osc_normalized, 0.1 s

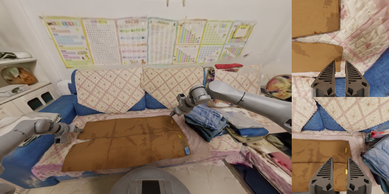R 569 -220 219, 49 6 -87, 13 -99 0, 60. L 558 653 35, 57 6 -82, -11 99 0, 42. Base. Camera 40 24 704, 86 0 -50, 0 -100 0

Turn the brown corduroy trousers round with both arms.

[0.000, 0.000, 0.000, 0.000, 0.000, 0.000, 0.00, -0.003, -0.001, -0.009, 0.000, 0.000, 0.000, 0.29, 0.000, 0.000, 0.000]
